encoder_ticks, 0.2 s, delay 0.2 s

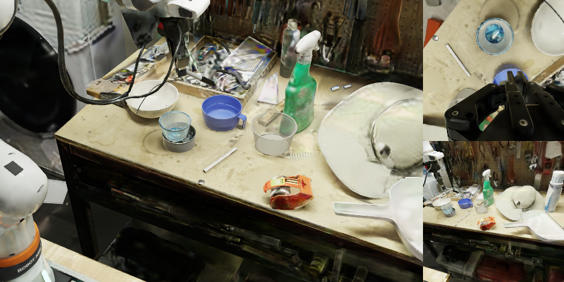R joints -11 -11 0 -130 -4 128 37, 511 -109 200, 10 -7 -99, 72 70 2, 10. Camera -487 -676 939, 69 34 -64, 44 -90 0
1923,1928,2048,566,1997,3506,2467,10

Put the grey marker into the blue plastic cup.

1910,2086,2037,634,1963,3613,2443,0
